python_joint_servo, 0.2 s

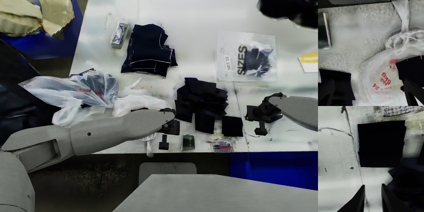R joints -42 -70 88 97 61 33 39, 392 -396 165, 1 0 -100, 11 99 0, 21. L joints 33 38 -83 -106 -59 -21 76, 328 43 174, 1 2 -100, 8 100 2, 90. Torso joints -36. Base. Head 0 69. Camera 159 62 955, 36 1 -93, 0 -100 -1
right.servo_j([-0.733, -1.221, 1.541, 1.701, 1.065, 0.581, 0.681])
right.gripper.move(0.021)
left.servo_j([0.573, 0.656, -1.451, -1.848, -1.026, -0.374, 1.320])
left.gripper.move(0.090)
torso.move(-0.036)
base.move(0.000, 0.000, 0.000)
head.move(0.000, 1.205)

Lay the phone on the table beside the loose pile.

right.gripper.move(0.022)
left.servo_j([0.573, 0.652, -1.452, -1.847, -1.023, -0.376, 1.318])
